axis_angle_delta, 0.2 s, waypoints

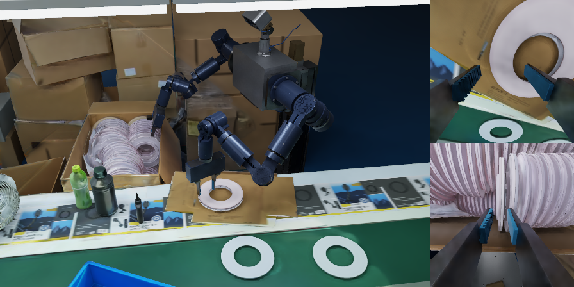R 551 -268 47, 32 -11 -94, -31 -95 0, 22. L 490 294 75, 0 0 -100, -99 -11 0, 64. Base. Camera 997 1493 1201, -34 -75 -56, -91 42 0

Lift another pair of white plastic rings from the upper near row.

right position: 0.6 0.1 -0.3; rotation: -0.74 0.52 0.43 0.1; gripper: 2.2
left position: 0.0 0.0 0.0; rotation: -0.20 -0.15 0.97 0.7; gripper: 6.4
base: 0.0 0.0 0.0
